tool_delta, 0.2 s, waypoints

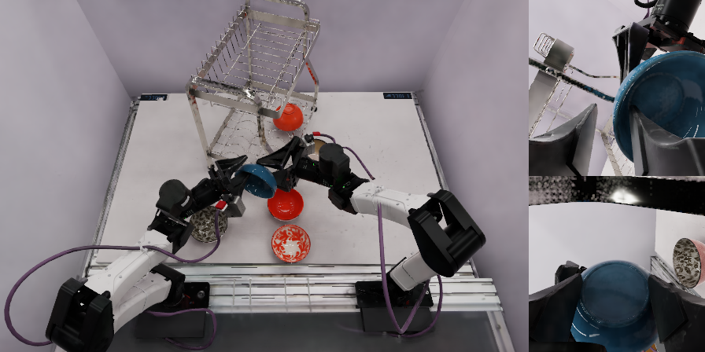R -20 736 461, -89 15 43, 13 99 -7, 70. L -65 686 438, 88 -13 46, 35 83 -44, 35. Camera 969, -2 86 51, 100 3 0

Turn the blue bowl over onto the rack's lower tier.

R513499494501500496488 L506514474494496498501
